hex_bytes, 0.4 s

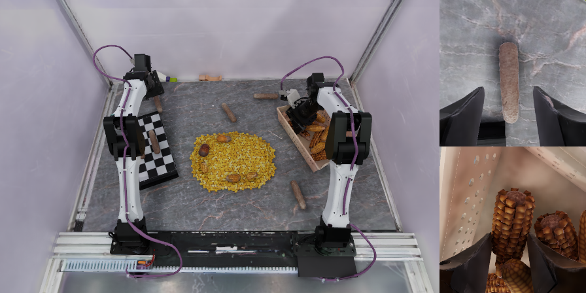R 287 930 606, -30 94 16, 70 10 71, 39. L -323 896 773, -13 80 59, 94 -8 33, 51. Camera 959, -3 87 49, 100 4 0

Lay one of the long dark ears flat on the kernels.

89F7C06347EF831814C6780B8037FD800800800632
